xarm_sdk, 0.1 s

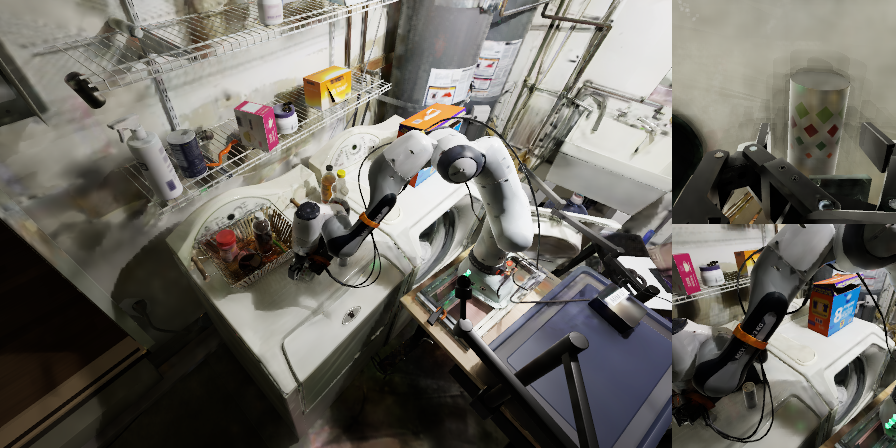R 381 559 7, 12 5 -99, -39 92 0, 72. Camera -208 868 988, 53 -42 -74, -60 -80 2
arm.set_servo_cartesian([381.3, 558.6, 7.3, -180.0, 7.5, -157.1])
arm.set_gripper_position(734)

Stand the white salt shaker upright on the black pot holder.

arm.set_servo_cartesian([382.3, 560.6, 6.2, -180.1, 7.7, -156.9])
arm.set_gripper_position(732)
